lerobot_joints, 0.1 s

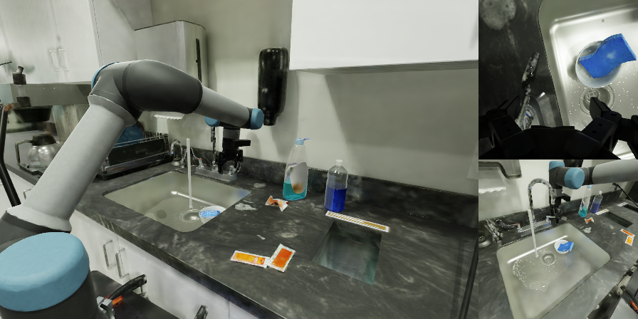R joints -178 -48 64 -102 -87 106, 736 169 57, -9 5 -99, -96 25 10, 85. Camera -90 -431 413, 80 53 -28, 55 -84 -1
{"j1.pos": -178.4, "j2.pos": -47.9, "j3.pos": 64.3, "j4.pos": -101.7, "j5.pos": -86.8, "j6.pos": 105.9, "grip.pos": 100}

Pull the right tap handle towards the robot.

{"j1.pos": -178.3, "j2.pos": -47.6, "j3.pos": 62.7, "j4.pos": -99.1, "j5.pos": -86.2, "j6.pos": 108.4, "grip.pos": 100}
